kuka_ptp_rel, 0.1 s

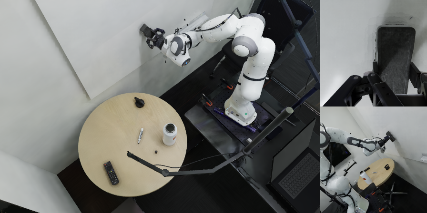R joints 38 7 -15 -130 -151 133 133, 671 201 455, 100 2 -6, -5 87 -49, 48. Camera -226 870 1582, 35 -30 -89, -65 -76 0

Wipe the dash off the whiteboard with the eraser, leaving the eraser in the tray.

PTP_REL {A1 -1.46, A2 -1.27, A3 -0.65, A4 0.92, A5 5.09, A6 6.04, A7 -2.40}
GRIP(8.0)
